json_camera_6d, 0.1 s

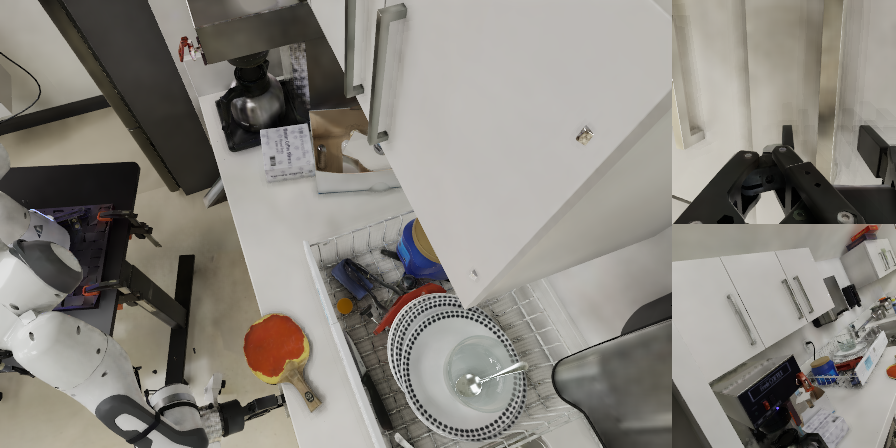R -134 451 1104, 86 -10 50, 38 -54 -75, 53. Camera 1071, -1 -45 -89
{"arm": {"position": [-0.134, 0.451, 1.104], "rotation": [-0.346, -0.837, 0.423, 0.380, -0.537, -0.753], "gripper": 0.053}}

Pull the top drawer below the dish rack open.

{"arm": {"position": [-0.134, 0.451, 1.103], "rotation": [-0.346, -0.837, 0.424, 0.379, -0.538, -0.753], "gripper": 0.050}}
